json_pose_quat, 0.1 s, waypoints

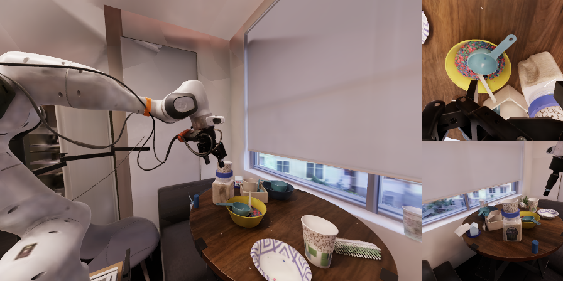R 474 45 255, 27 2 -96, -23 97 -5, 87. Camera 216 -455 401, 43 90 -7, 90 -44 -2
{"arm": {"position": [0.474, 0.045, 0.255], "rotation": [0.139, -0.116, 0.983, -0.007], "gripper": 0.087}}

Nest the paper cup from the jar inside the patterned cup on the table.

{"arm": {"position": [0.505, 0.084, 0.274], "rotation": [0.153, -0.115, 0.981, 0.006]}}
